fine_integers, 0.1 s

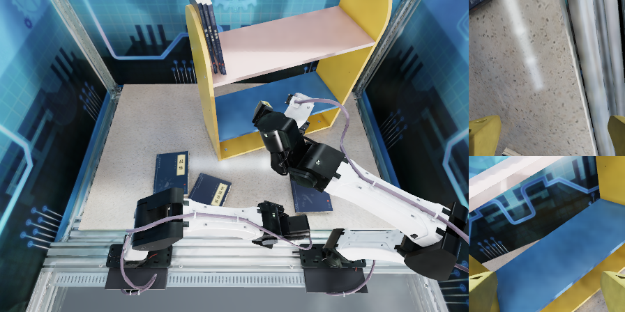R 308 -116 353, 96 -8 -26, -17 -92 -35, 75. L 96 -102 60, 37 -11 -92, -88 28 -39, 79. Camera -114 0 849, 50 0 -86, 0 -100 -1
30771,-11570,35271,-23048,5278,-17905,7474,9576,-10166,6025,-16945,23124,-4636,7909

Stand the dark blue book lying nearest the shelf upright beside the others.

30072,-14977,32226,-24203,6993,-16011,7762,9560,-10175,6022,-16952,23132,-4633,7948
